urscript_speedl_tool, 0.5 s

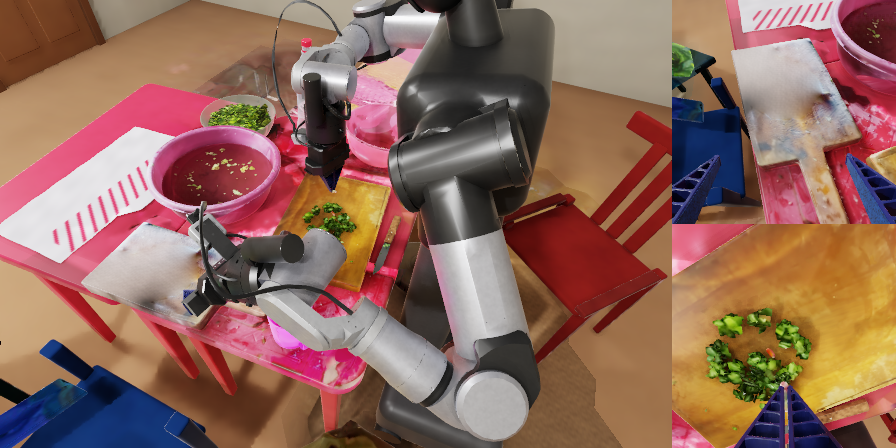R -4 668 711, 0 100 0, 69 0 73, 5. L -224 589 402, -68 57 47, 58 3 81, 103. Camera 793, 1 75 66, 100 -1 0

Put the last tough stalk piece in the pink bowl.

speedl(in_tool([0.044, 0.129, -0.029, 0.01, 0.05, 0.00]), a=5) # right
rq_move(250) # right
speedl(in_tool([0.000, 0.000, 0.000, 0.00, 0.00, 0.00]), a=5) # left
rq_move(0) # left
